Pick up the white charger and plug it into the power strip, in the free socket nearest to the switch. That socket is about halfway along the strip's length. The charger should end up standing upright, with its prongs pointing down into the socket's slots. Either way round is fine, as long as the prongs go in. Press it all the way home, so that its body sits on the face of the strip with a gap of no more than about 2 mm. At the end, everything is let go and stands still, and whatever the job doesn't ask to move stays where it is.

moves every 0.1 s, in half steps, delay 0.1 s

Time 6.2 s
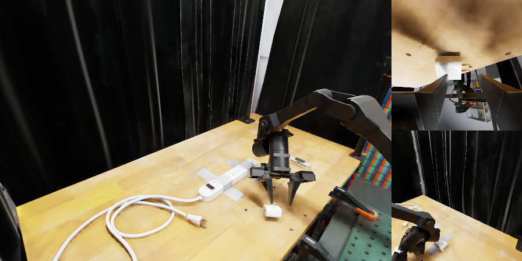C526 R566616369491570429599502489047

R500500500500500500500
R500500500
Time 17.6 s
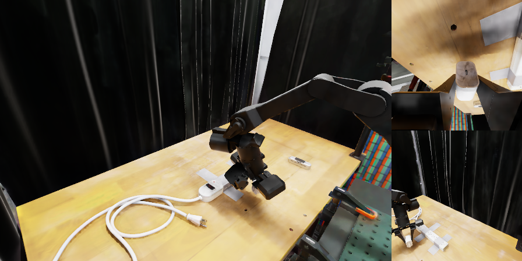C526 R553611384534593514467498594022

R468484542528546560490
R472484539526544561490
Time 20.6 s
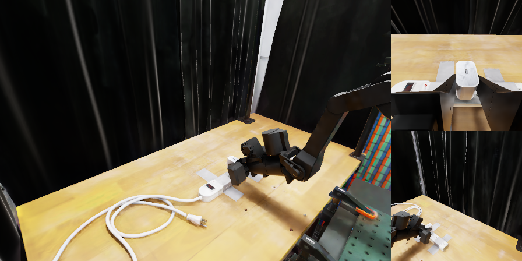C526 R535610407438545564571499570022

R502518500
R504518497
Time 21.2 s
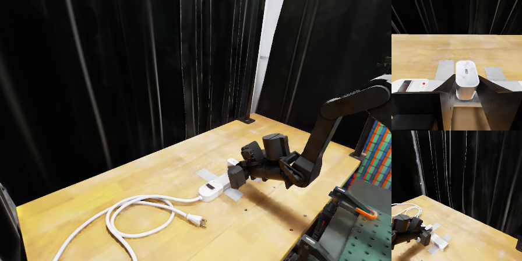C526 R534613407437542565571499570022

R505532495
R507532493
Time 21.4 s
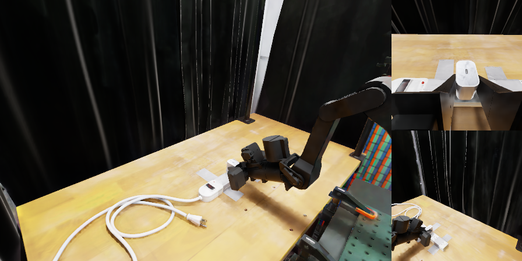C526 R534614407437541566571499570022

R509530491
R509530491
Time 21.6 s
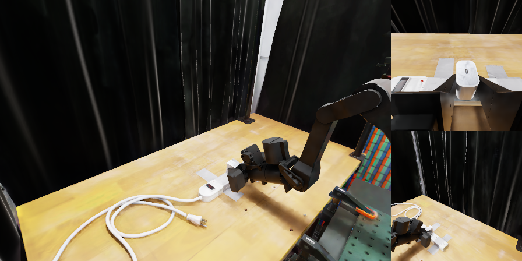C526 R534615407436540566571499570022

R509528491
R509524491
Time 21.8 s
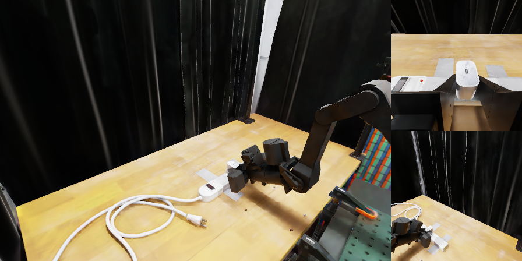C526 R534615407436540566571499570022

R509524491495500497490
R507524491493500495490
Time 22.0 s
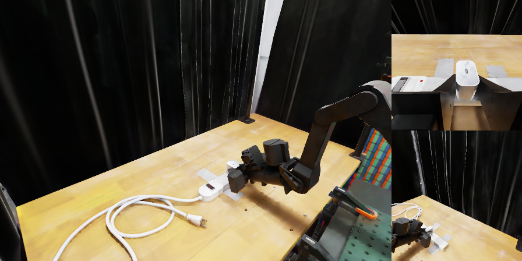C526 R534615407436539566571498570022

R507522493495500495490
R507522493495500495490
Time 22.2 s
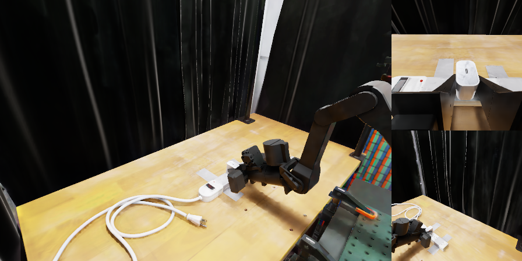C526 R534615407436539566571499570022

R507522491495500497490
R507522491495500497490
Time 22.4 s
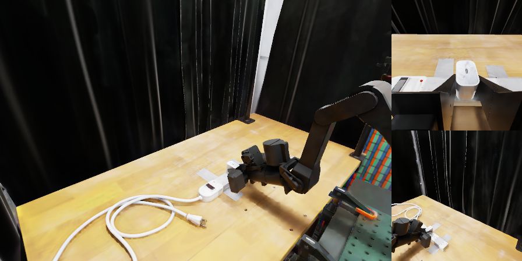C526 R534615407436539566571499570022

R509522491493500495490
R507520493495500495490
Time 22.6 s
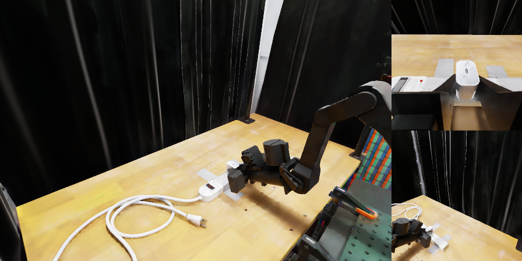C526 R534615407436539566571499570022

R507522493495500495490
R507520493495500497490
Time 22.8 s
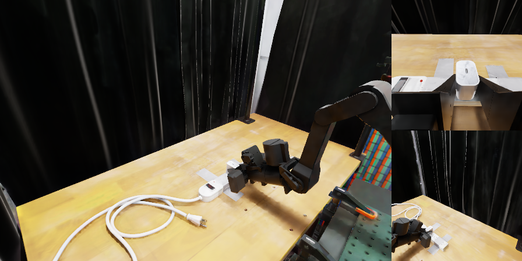C526 R534615407436539566571499570022

R507522491495500497490
R507518493495500495490
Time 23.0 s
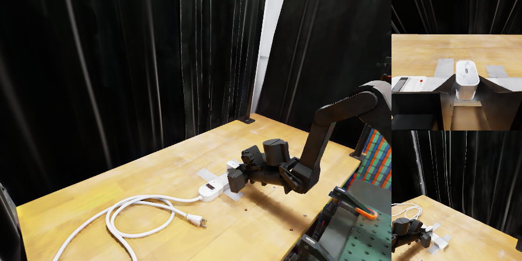C526 R534615407436539566571499570022

R503510495495500495490
R503506495493500495490
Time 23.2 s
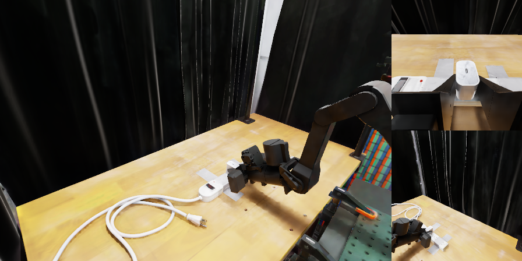C526 R534615407436539566571499570022

R502504498
R503508495495500497534
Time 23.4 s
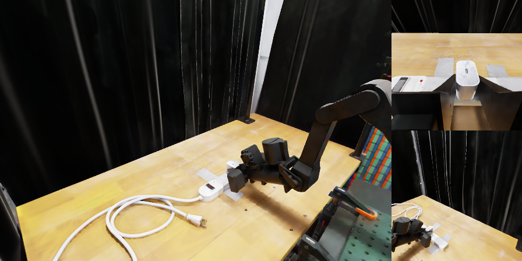C526 R534615407437541565571499570022

R505508495498500498534
R503508495498500498524
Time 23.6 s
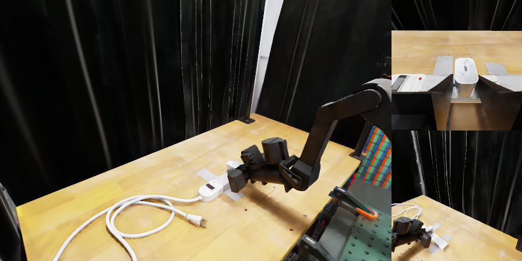C526 R535617407438544565572499570042

R500504498
hold
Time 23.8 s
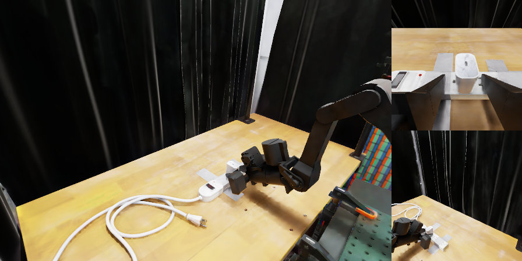C526 R535618406438545564572499570056

hold
hold
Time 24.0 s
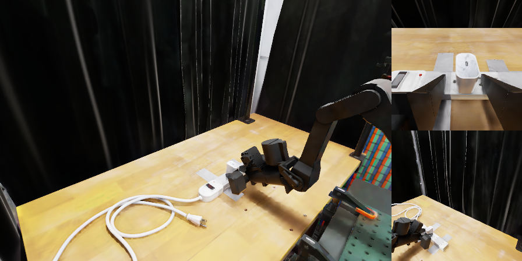C526 R535618406438545564572499570055

hold
R514492486500500500505
R525484468500498500505
R543476451
